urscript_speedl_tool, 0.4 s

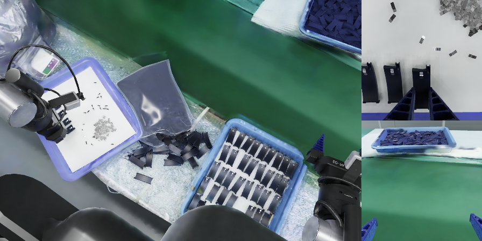R 440 784 214, 37 27 89, 92 -1 -38, 103. L -357 870 280, 13 99 9, 57 0 -82, 18. Camera 898, 0 94 34, 100 0 0

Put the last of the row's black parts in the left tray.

speedl(in_tool([0.000, 0.000, 0.000, 0.00, 0.00, 0.00]), a=5) # right
rq_move(0) # right
speedl(in_tool([-0.005, -0.001, 0.021, 0.00, 0.00, 0.00]), a=5) # left
rq_move(223) # left
